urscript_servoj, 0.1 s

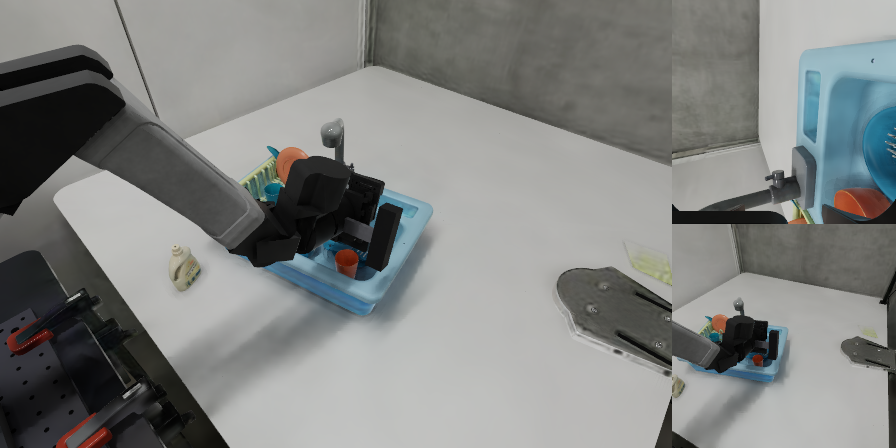R joints -15 138 79 38 -24 80, 594 -42 168, 92 18 -34, -33 -8 -94, 67. Camera 214 -394 568, 53 51 -68, 70 -72 0
servoj([-0.2554, 2.4076, 1.3721, 0.6547, -0.4247, 1.3961])
rq_move(23)

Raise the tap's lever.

servoj([-0.2785, 2.2887, 1.2167, 0.7270, -0.3518, 1.4467])
rq_move(2)
